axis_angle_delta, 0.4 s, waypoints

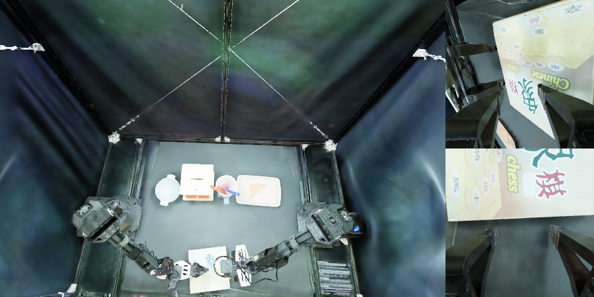R -192 -65 22, -6 44 -89, 99 14 0, 61. L -207 57 60, -5 -82 -57, 5 57 -82, 39. Camera -209 -6 1229, 44 0 -90, 3 -100 2

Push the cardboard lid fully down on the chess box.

right position: 0.0 0.0 0.0; rotation: -0.52 -0.66 0.54 0.1; gripper: 6.1
left position: -0.1 0.1 -0.4; rotation: 0.52 0.85 0.12 0.3; gripper: 3.9
